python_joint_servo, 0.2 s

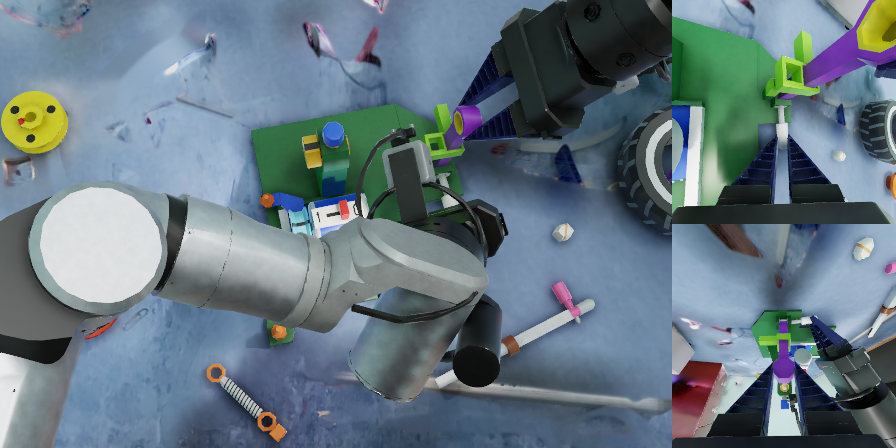R joints 90 -166 -96 -50 -136 78 -3, 463 -159 127, -10 48 -87, -98 -21 0, 30. L joints -96 13 -97 -88 43 61 -47, 398 -156 19, 57 -24 -79, 16 -90 40, 15. Camera 155 -2 858, 27 -3 -96, -1 -100 3
right.servo_j([1.576, -2.893, -1.669, -0.875, -2.372, 1.365, -0.055])
right.gripper.move(0.030)
left.servo_j([-1.683, 0.220, -1.689, -1.541, 0.754, 1.064, -0.818])
left.gripper.move(0.015)

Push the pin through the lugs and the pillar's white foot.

right.gripper.move(0.000)
left.servo_j([-1.658, 0.241, -1.665, -1.512, 0.730, 1.068, -0.780])
left.gripper.move(0.008)
